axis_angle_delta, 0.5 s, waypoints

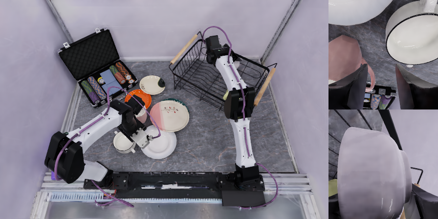R 573 -329 171, 50 -68 -54, 19 -52 83, 50. L 228 202 101, 3 -5 -100, -72 69 -6, 39. Camera -154 7 969, 49 3 -87, 2 -100 -3

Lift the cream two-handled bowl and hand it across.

right position: -1.0 -0.7 -5.9; rotation: -0.35 0.93 -0.11 9.8; gripper: 0.7
left position: -0.4 0.4 -0.8; rotation: 0.71 0.53 -0.46 3.6; gripper: 4.0
